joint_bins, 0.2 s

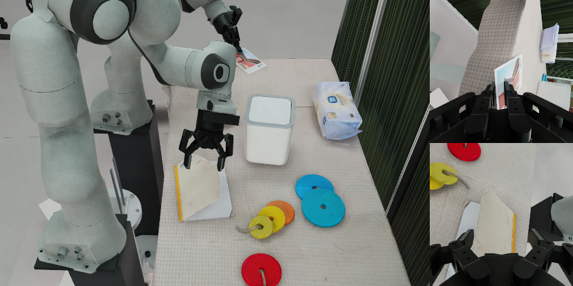R joints 18 3 27 -146 -22 113 83, 268 -81 111, -14 -59 -79, -90 -26 35, 85. L joints 53 51 16 -96 -57 91 21, 363 648 13, 47 -73 -50, 27 -42 87, 12. Camera 338 -904 1002, -3 72 -70, 100 4 -1

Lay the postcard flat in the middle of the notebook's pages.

131 113 131 120 140 122 122 254 128 127 128 128 129 127 127 1
